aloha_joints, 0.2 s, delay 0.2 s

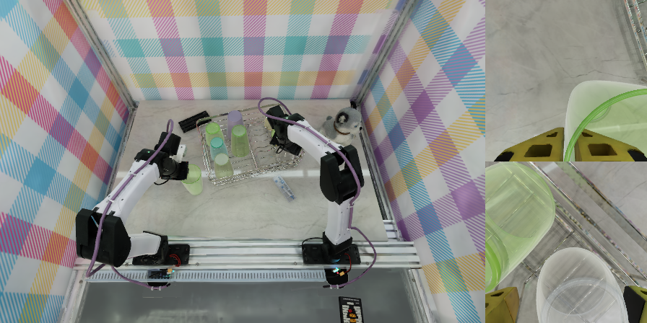R joints 26 113 92 -56 20 53, 410 -175 104, 33 -22 -92, -50 -86 3, 67. L joints -14 74 56 -52 -1 -9, 275 242 128, 32 -6 -95, -9 -100 3, 6. Camera -161 -1 960, 50 1 -86, 0 -100 -1
[-0.245, 1.299, 0.975, -0.904, -0.019, -0.152, 0.06, 0.447, 1.972, 1.603, -0.971, 0.343, 0.925, 0.73]

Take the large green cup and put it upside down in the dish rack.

[-0.201, 1.085, 1.259, -1.374, 0.168, -0.203, 0.00, 0.496, 1.627, 1.415, -0.857, 0.121, 1.091, 0.99]
